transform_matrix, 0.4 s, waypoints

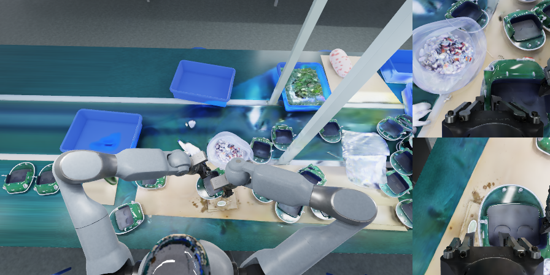R 337 -128 190, -1 14 -99, 92 38 5, 41. L 440 -78 179, 18 -45 -87, -93 -37 0, 14. Camera 77 -50 1233, 47 0 -88, 2 -100 1
right matrix: -0.385 0.923 -0.008 0.337 0.914 0.382 0.138 -0.128 0.131 0.046 -0.990 0.190; gripper: 0.041
left matrix: 0.320 -0.929 0.183 0.440 -0.812 -0.369 -0.452 -0.078 0.487 -0.004 -0.873 0.179; gripper: 0.014

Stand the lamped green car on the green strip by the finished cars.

right matrix: -0.376 0.927 -0.013 0.337 0.918 0.374 0.131 -0.128 0.127 0.037 -0.991 0.180; gripper: 0.042
left matrix: 0.324 -0.930 0.175 0.440 -0.809 -0.368 -0.458 -0.078 0.490 0.006 -0.872 0.179; gripper: 0.000
